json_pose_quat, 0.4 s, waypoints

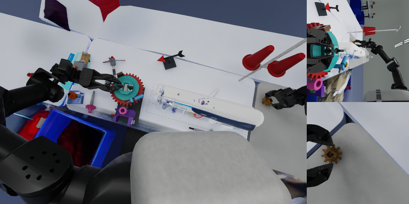R 479 -534 48, 15 -17 -97, -73 -68 0, 45. L 317 265 211, 6 -99 -12, -100 -6 -1, 18. Camera 149 58 863, 20 5 -98, 24 -97 0
{"right": {"position": [0.479, -0.534, 0.048], "rotation": [0.047, 0.911, -0.396, 0.104], "gripper": 0.045}, "left": {"position": [0.317, 0.265, 0.211], "rotation": [0.454, 0.541, -0.516, 0.485], "gripper": 0.018}}

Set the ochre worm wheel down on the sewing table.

{"right": {"position": [0.479, -0.533, 0.047], "gripper": 0.012}, "left": {"gripper": 0.019}}
